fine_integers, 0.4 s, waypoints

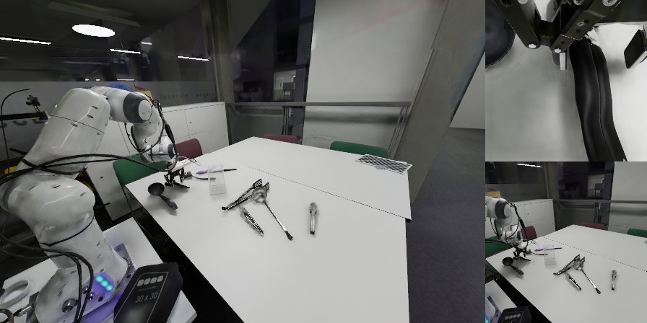R 461 409 21, 0 0 -100, 99 11 0, 64. Camera 107 -589 586, 65 64 -41, 68 -73 -6
46099,40949,2139,20950,23361,-19,6397

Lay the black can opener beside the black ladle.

45982,40914,12723,20955,23358,-23,6492
